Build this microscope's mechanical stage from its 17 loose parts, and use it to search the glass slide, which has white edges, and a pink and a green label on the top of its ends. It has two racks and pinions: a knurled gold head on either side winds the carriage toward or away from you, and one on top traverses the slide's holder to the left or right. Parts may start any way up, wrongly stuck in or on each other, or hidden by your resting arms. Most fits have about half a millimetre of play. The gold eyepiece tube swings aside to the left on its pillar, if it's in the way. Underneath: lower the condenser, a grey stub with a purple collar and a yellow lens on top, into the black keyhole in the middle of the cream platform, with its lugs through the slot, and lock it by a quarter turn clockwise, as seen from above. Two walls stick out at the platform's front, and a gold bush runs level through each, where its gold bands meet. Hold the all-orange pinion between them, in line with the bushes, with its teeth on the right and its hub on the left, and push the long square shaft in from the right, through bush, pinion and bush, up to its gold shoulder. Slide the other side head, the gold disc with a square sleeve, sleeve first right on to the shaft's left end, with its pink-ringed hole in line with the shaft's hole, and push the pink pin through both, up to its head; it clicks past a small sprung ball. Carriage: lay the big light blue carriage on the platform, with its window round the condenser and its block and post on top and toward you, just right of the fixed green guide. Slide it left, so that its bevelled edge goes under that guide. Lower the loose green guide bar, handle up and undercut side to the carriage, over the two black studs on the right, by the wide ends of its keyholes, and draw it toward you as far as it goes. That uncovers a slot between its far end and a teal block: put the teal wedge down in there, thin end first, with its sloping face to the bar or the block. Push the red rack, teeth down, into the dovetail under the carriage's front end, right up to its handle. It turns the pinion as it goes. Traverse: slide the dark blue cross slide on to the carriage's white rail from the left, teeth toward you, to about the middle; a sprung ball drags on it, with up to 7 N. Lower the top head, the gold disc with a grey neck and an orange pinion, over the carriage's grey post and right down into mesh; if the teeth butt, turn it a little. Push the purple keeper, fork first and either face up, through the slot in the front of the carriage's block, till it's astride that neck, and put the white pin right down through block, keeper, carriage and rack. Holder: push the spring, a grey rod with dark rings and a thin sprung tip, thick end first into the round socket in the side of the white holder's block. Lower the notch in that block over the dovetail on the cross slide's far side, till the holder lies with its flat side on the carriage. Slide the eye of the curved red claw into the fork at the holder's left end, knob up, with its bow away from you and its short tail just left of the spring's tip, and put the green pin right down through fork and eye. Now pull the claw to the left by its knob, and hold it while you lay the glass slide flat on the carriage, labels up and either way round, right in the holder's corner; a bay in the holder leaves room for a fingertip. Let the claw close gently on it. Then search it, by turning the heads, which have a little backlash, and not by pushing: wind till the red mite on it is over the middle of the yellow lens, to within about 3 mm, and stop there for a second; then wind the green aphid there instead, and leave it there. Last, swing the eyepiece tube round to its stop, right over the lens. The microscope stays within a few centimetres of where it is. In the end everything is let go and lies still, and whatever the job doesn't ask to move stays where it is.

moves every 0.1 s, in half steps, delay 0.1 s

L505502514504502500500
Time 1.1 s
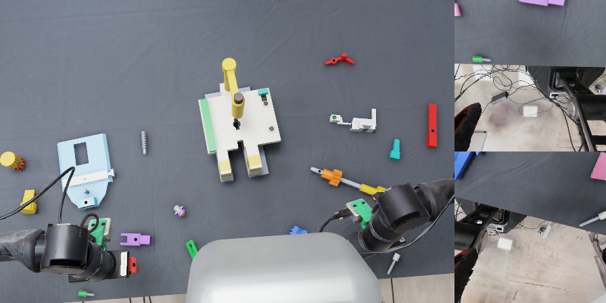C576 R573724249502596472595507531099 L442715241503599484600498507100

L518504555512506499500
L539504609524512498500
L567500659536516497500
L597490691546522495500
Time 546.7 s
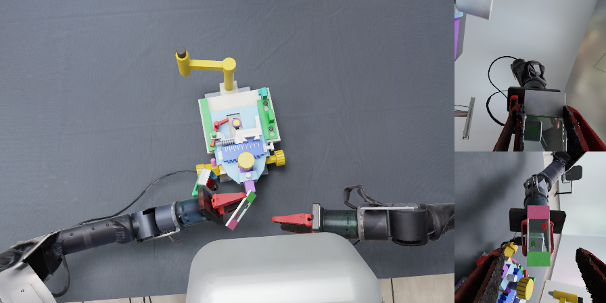C576 R526705265407536504465408517055 L511712279593470519466409522034

hold
hold
hold
R482508501
R444522500
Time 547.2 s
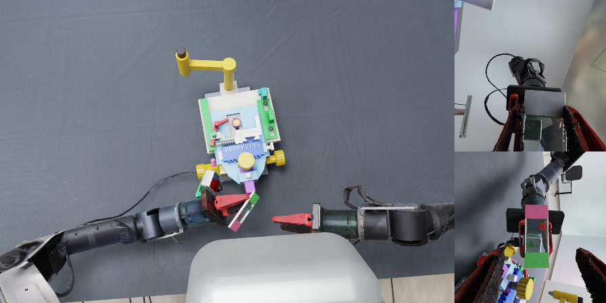C576 R526706265407536504465408517055 L512712278593469518465409522034

R430524499
R450510493
R482500495
hold
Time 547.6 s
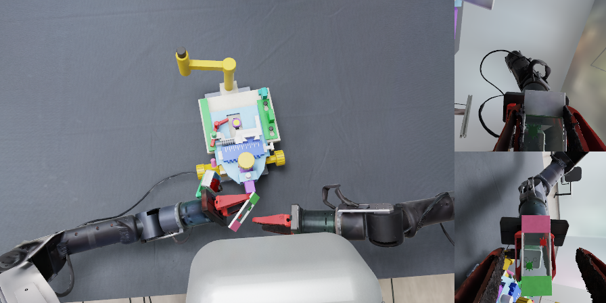C576 R517708264407536503465408517055 L512712278593469518465409522034

hold
hold
R486510503500502498500
R454524505500504494500
R424530503500504494500
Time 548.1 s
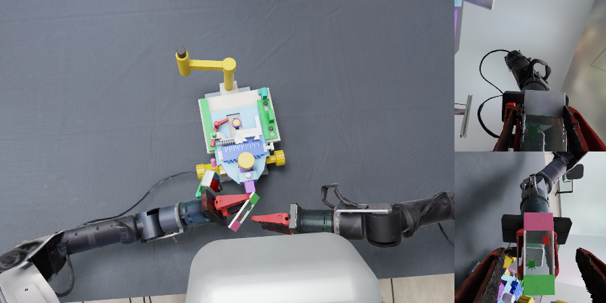C576 R515710266408538506464409518055 L512712278593469518465409522034

R424516495502502498500
R457502491
R484498493
hold
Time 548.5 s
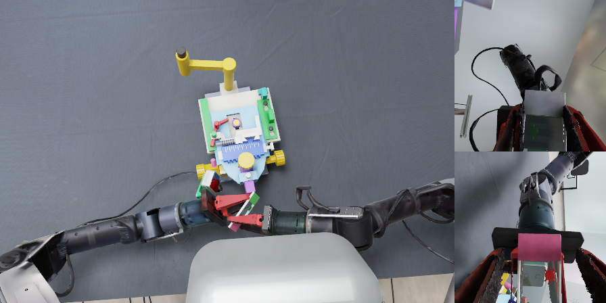C576 R505713265408539507462409517055 L512712278593469518465409522034

hold
hold
R500502500500500500460
R500502500500500500460
R500500500500500500460
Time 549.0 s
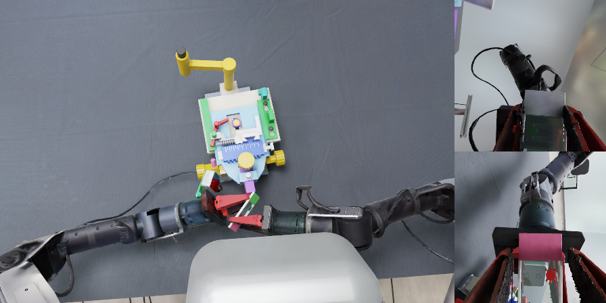C576 R505713266408540508462409518037 L512712278593469518465409522034

R500500500500500500467
R500500500500500500467
R500498500500500500467
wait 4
L500500500500500502523
L500500500500500502523
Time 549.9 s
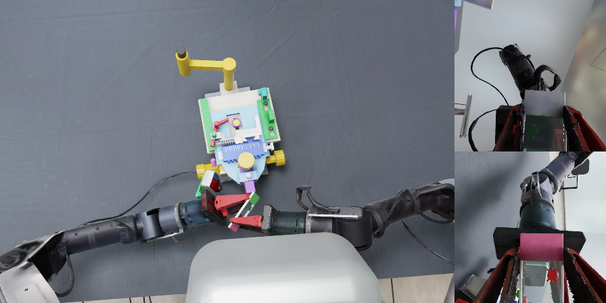C576 R505714266409540508462409518033 L512712278593469518465409522035

L500500502500500500519
hold
hold
hold
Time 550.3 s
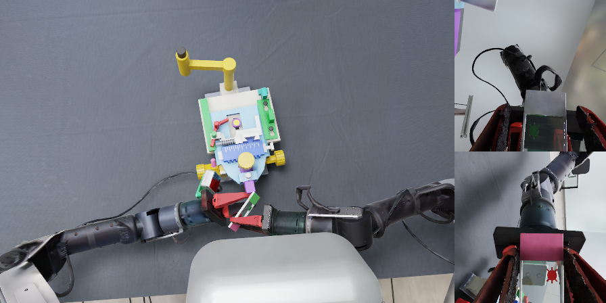C576 R505714266409540508462409518033 L512713278593469518465409522055

hold
L488504497
L478508494
L472512496
L472516498
L474514498
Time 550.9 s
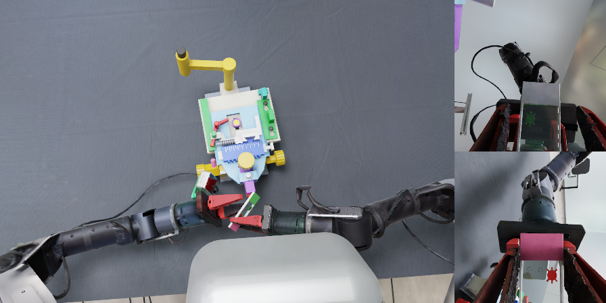C576 R505714266409540508462409518033 L509713277593468517465409522055

L476514498
L484512497
L482500499
L480488497
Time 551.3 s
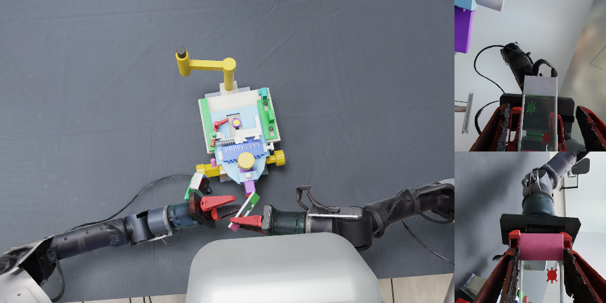C576 R505714266409540508462409518033 L505714277593469518465409522055

L482486499
L490480501
L496472502
L498466502
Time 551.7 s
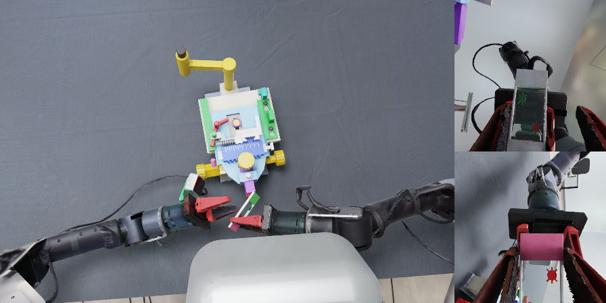C576 R505714266409540508462409518033 L503712276593469518465409522055

L498476504
L498488504
hold
hold
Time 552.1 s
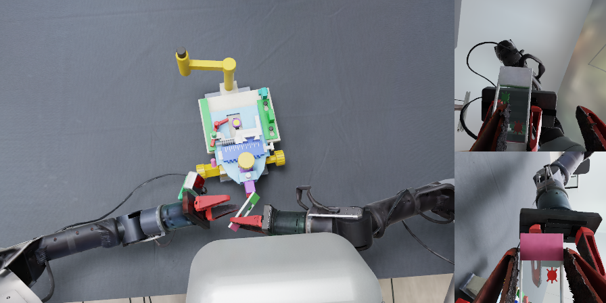C576 R505714266409540508462409518033 L503708276593469518465409523055

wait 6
L497500508
L493500516498504498500
L488500525496508496500
L486500531498510498500
